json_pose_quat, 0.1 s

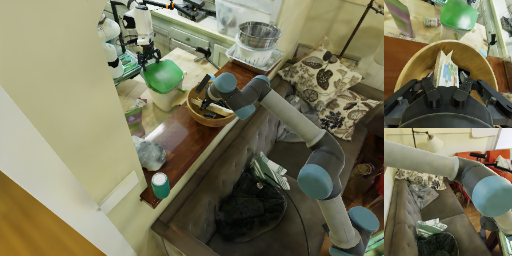R 718 455 882, 54 1 -84, 50 -81 31, 69. Camera -43 844 1726, 58 -24 -78, -38 -92 0
{"arm": {"position": [0.718, 0.455, 0.882], "rotation": [0.081, 0.912, 0.299, 0.268], "gripper": 0.069}}

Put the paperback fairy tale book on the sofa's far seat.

{"arm": {"position": [0.723, 0.453, 0.892], "rotation": [0.132, 0.894, 0.326, 0.277], "gripper": 0.046}}
